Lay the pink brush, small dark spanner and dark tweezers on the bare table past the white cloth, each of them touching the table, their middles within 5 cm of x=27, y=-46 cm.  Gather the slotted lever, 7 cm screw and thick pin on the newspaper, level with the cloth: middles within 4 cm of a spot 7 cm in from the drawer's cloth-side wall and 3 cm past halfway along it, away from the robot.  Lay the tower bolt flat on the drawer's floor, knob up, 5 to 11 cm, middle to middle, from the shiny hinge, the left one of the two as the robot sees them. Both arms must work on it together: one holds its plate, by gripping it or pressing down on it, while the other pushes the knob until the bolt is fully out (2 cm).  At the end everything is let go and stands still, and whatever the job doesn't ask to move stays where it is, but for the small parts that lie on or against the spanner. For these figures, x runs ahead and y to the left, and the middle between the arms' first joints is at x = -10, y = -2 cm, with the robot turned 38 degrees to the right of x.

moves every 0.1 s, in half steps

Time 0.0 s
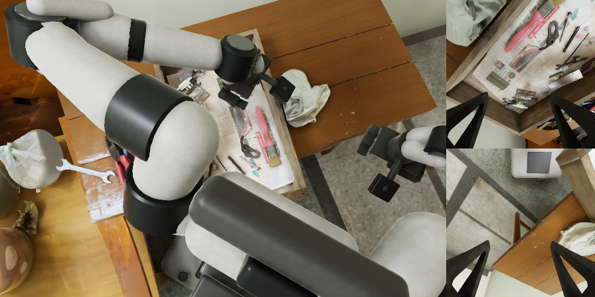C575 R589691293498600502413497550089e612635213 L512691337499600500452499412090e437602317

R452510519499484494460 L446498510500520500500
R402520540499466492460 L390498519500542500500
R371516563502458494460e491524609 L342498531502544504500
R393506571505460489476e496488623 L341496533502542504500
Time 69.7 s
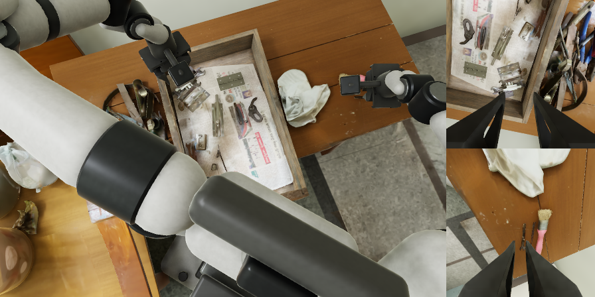C575 R592704341493597522498477597015e611626245 L471690345514597479414501449041e431584300

hold
hold
hold
hold
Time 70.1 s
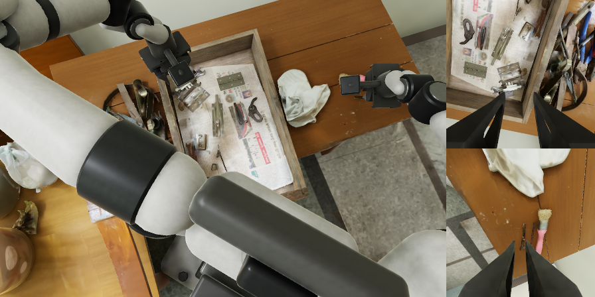C575 R592704341493597522498477597015e611626245 L471690345514597479414501449041e431584300

done
